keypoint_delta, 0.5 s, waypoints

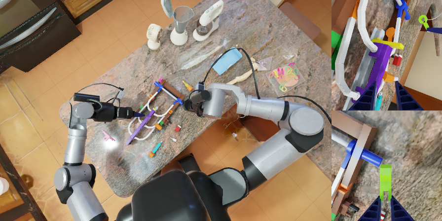R 125 872 155, -18 97 13, 96 21 -18, 14. L -120 854 123, 80 59 6, 60 -80 -4, 27. Camera 960, 0 99 17, 100 0 0

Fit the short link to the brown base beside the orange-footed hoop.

R445501489495493409464482400 L500500500
